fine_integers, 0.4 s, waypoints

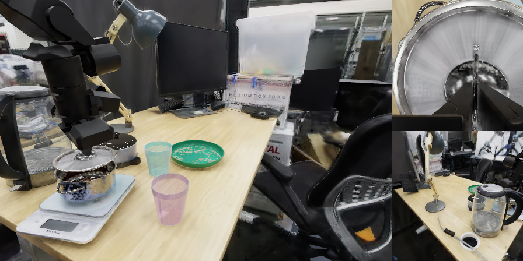R 340 -3 125, 16 9 -98, -32 -94 -14, 2. Camera 76 -378 316, 86 39 -33, 43 -90 3
34033,-277,12502,-29730,5123,-2240,210

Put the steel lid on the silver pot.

33890,-105,12127,-29754,4954,-2277,0
